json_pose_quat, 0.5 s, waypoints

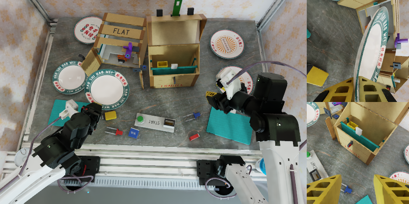R 257 -222 255, 60 51 -61, 68 -73 7, 43. L 222 204 135, 82 -16 -54, 47 -35 81, 5. Camera 10 -29 844, 32 2 -95, 3 -100 -1
{"right": {"position": [0.257, -0.222, 0.255], "rotation": [0.133, -0.829, -0.345, -0.419], "gripper": 0.043}, "left": {"position": [0.222, 0.204, 0.135], "rotation": [0.325, 0.744, 0.466, 0.350], "gripper": 0.005}}

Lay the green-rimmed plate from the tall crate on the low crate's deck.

{"right": {"rotation": [0.133, -0.829, -0.346, -0.420], "gripper": 0.042}, "left": {"position": [0.278, 0.189, 0.077], "rotation": [0.390, 0.642, 0.580, 0.316], "gripper": 0.000}}
